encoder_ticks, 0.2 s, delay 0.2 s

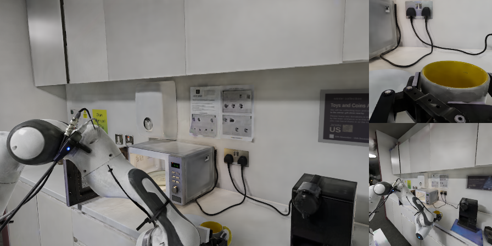R joints -31 26 -17 -125 127 102 28, 591 -357 81, 99 11 0, 11 -99 0, 88. Camera -122 -770 564, 80 59 -13, 59 -81 -2
1695,2347,1858,624,3493,3213,2368,88

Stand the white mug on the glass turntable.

1696,2347,1858,624,3493,3213,2368,42
